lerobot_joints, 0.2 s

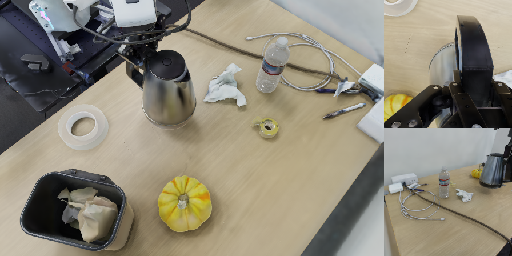R joints -14 -10 8 -143 2 136 -16, 462 -54 221, 3 -2 -100, -13 99 -2, 31. Camera 825 -312 743, -30 34 -89, 75 66 0
{"j1.pos": -14.4, "j2.pos": -10.1, "j3.pos": 8.0, "j4.pos": -142.8, "j5.pos": 2.0, "j6.pos": 136.0, "j7.pos": -16.2, "grip.pos": 35}

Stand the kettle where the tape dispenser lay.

{"j1.pos": -14.5, "j2.pos": 6.1, "j3.pos": 8.4, "j4.pos": -126.8, "j5.pos": -0.9, "j6.pos": 134.0, "j7.pos": -7.4, "grip.pos": 0}
